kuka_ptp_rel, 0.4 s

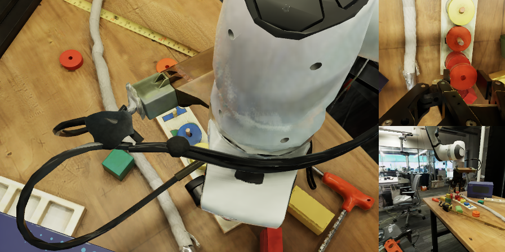R joints 3 23 11 -109 -4 131 -55, 608 149 78, -1 0 -100, -94 33 1, 35. Camera 777 203 560, -36 -29 -88, -66 75 2

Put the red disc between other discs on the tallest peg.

PTP_REL {A1 -0.21, A2 -0.03, A3 0.14, A4 0.05, A5 -0.07, A6 -0.07, A7 -0.03}
GRIP(17.8)
